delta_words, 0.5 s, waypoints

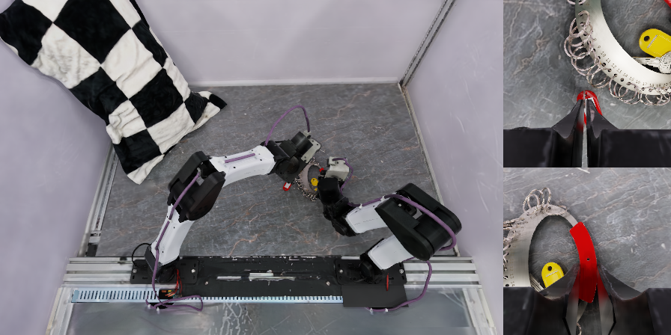R 221 937 460, 9 41 91, 99 3 -11, 18. L 103 927 471, 35 88 33, 69 0 -73, 1. Camera 956, -3 88 48, 100 3 0

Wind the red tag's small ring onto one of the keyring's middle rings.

R right 7 down 9 near 8 tipnear 2 cw 1 tipright 2 close 18 L right 9 up 1 near 3 tipaway 1 cw 1 tipright 1 close 1
